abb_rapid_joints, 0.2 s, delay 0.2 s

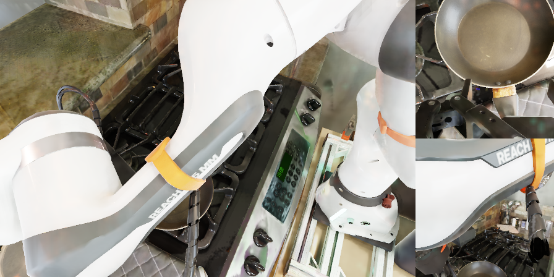R joints 31 22 18 -95 -20 91 -18, 422 347 159, -12 -46 -88, -95 32 -4, 88. Camera 189 482 685, 28 -55 -79, -89 -45 0
MoveAbsJ [30.9,22.4,17.9,-94.8,-19.8,90.5,-17.9], vmax, fine, tool0;
g_MoveTo 88.2;

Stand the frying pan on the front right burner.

MoveAbsJ [35.2,30.3,18.4,-83.8,-24.1,83.0,-21.6], vmax, fine, tool0;
